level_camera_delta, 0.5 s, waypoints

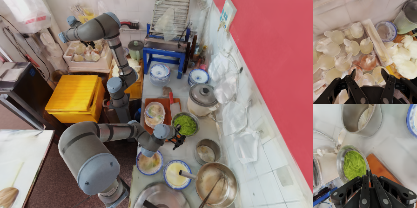R 141 979 460, 38 85 36, -61 53 -59, 5. L -635 916 1336, 12 97 23, 90 -1 -43, 84. Camera 1091, 0 81 58, 100 0 0

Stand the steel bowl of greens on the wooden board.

R438505474501489500495 L500501500500500500499
